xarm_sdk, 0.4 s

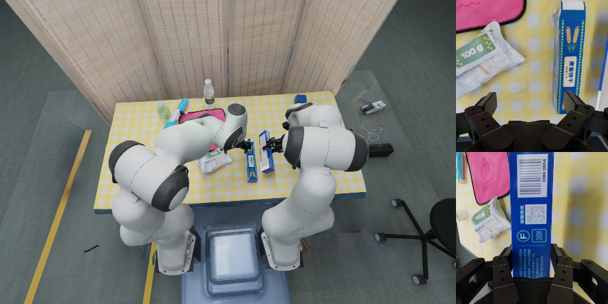R 412 -223 110, 0 70 -71, -1 -71 -70, 44. L 374 -49 169, -1 -1 -100, 0 -100 1, 85. Camera -195 2 1211, 48 -1 -88, -3 -100 -1
right.set_servo_cartesian([412.2, -223.2, 110.5, -135.5, 0.5, -0.6])
right.set_gripper_position(436)
left.set_servo_cartesian([373.7, -48.7, 169.1, 179.5, 0.6, 0.3])
left.set_gripper_position(849)

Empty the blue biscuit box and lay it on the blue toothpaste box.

right.set_servo_cartesian([418.3, -279.2, 85.1, -120.2, -0.1, 2.8])
right.set_gripper_position(34)
left.set_servo_cartesian([379.0, -132.7, 126.3, 179.8, 0.3, 0.4])
